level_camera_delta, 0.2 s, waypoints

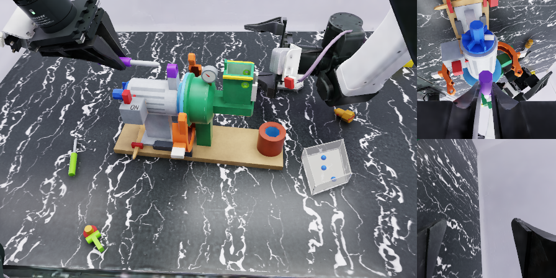R 77 376 594, -98 -1 20, 8 -94 34, 90. L -157 285 431, 28 94 20, 14 -25 96, 14. Camera 483, -1 74 67, 100 2 0

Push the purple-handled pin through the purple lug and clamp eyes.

R500500500500500500500 L503511505500500500486
